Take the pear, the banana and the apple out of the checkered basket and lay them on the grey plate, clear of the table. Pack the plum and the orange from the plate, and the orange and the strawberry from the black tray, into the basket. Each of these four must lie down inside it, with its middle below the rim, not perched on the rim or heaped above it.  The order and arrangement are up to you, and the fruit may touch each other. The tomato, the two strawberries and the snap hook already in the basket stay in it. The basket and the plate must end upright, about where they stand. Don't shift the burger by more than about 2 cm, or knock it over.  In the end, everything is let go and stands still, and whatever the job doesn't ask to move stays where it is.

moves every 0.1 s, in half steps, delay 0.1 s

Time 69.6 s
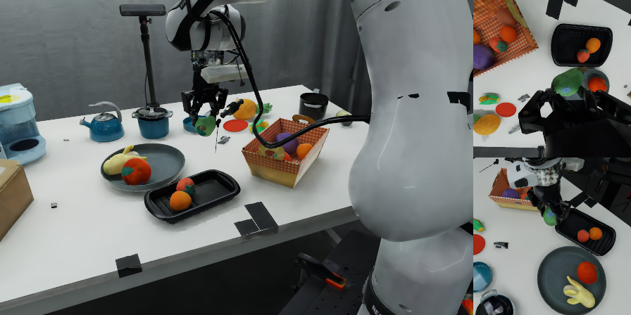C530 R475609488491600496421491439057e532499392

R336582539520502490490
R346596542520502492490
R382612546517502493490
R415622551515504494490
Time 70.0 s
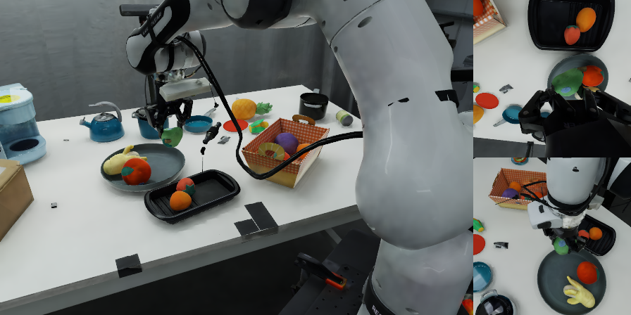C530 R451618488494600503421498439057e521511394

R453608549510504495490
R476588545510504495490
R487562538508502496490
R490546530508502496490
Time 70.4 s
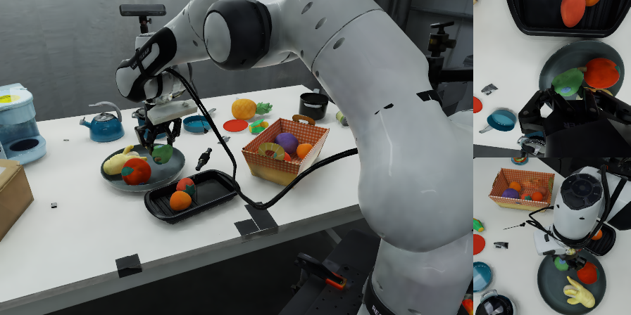C530 R444633491496600506420500439057e515525398

R489528519507502498490
R493518514507502498490
R497512509507502498490
R498508506505502498490
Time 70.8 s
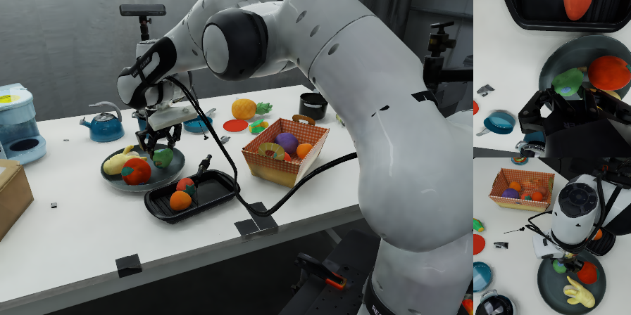C530 R444637492496600506420500440057e514529399

R501510504505502498518
R501510504505502498518
R501510504505502498518
R501510503505502498512
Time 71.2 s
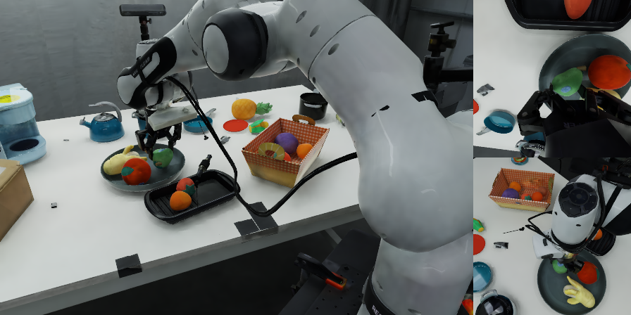C530 R444637493495600507420500440068e514529399

R501510503504502495500
R502510501
R500508500
R498506499
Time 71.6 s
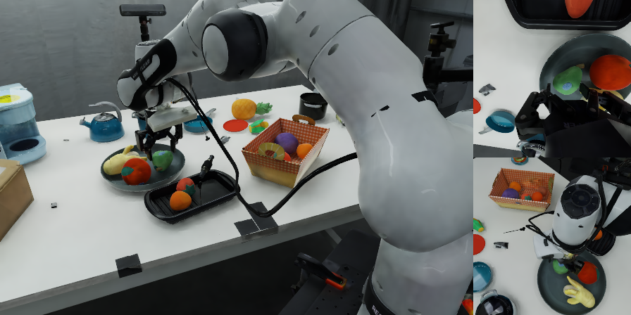C530 R444637493497600508420502440075e514529399

hold
hold
R501500504
R499498504
R499498504
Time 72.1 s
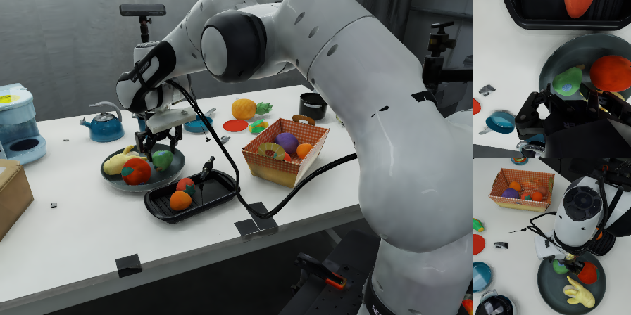C530 R444638492498600509420503440075e514529399

hold
hold
hold
hold
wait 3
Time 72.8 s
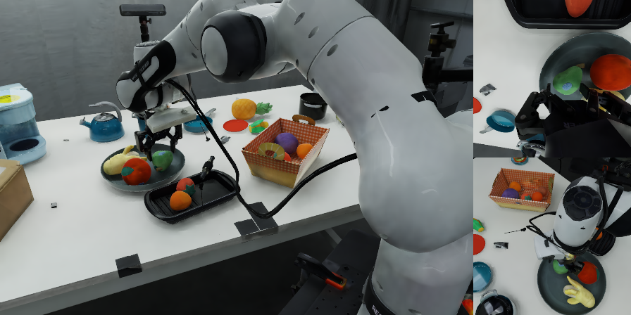C530 R444638493497600509420503440075e514529399

hold
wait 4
R505476491
R508452484
R518422460496504499500
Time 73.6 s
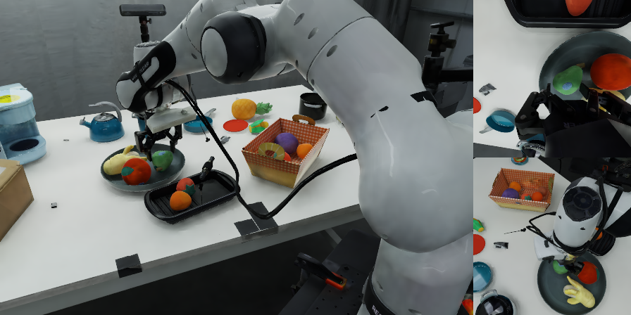C530 R444638493497600509420503440075e514529398

R529396434494506498500
R554408381491512497500
R575428338487516495500
R591466305485518495500
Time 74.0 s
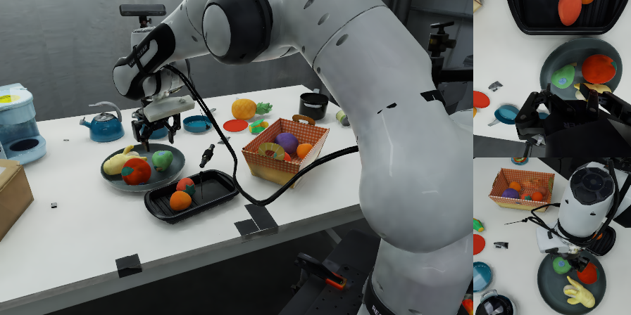C530 R444627489497600509418503442075e515519395

R598494291486520497500
R603512288488518498505
R604520291489518501500
R593514316491514501500
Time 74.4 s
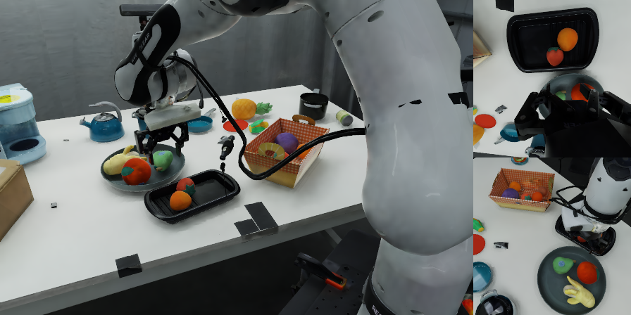C530 R453628465501600503414502449079e519502386

R580506342495512502500
R560494389497510503500
R541486425499506504500
R526482454499506504500
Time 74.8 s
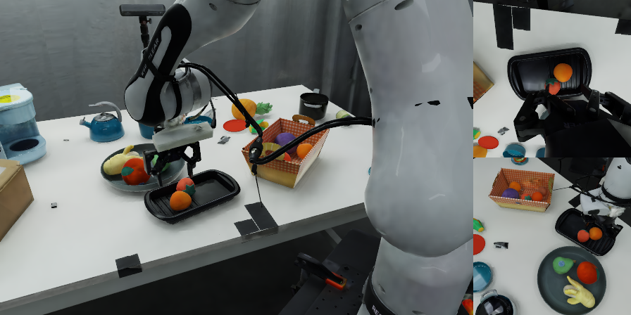C530 R462631447502600500412502452080e523493379

R519484469501504504500
R514486473
R513488475
R515490476
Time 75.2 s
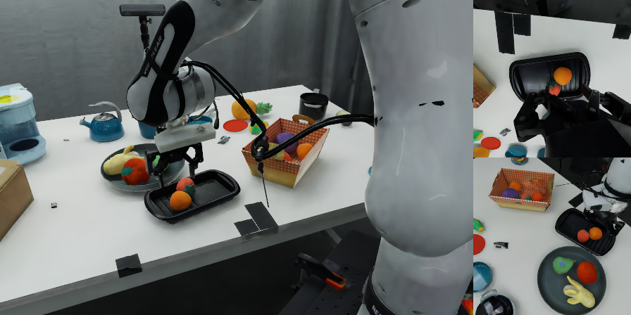C530 R463630445501600500412501453080e524491377

R514494477
R510500482
R504504489
R499506497
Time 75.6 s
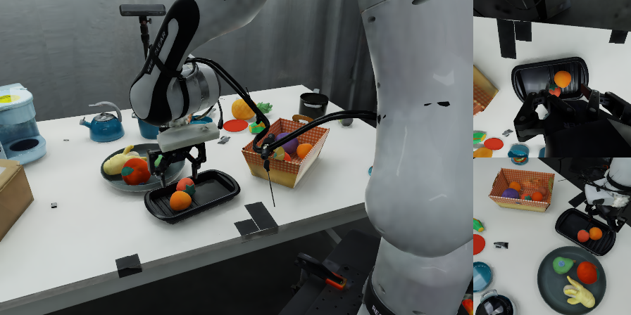C530 R465629442500600500411500454080e526489375

R497504501
R496504505
R496504505
R496504505
R496504505
R496504505
R496504505
R496504505
R496504505
R496504505
R496504505
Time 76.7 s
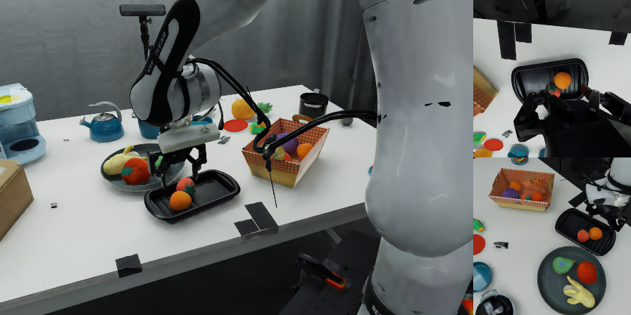C530 R465629442500600500411500454080e526489375

R497502503
hold
hold
hold
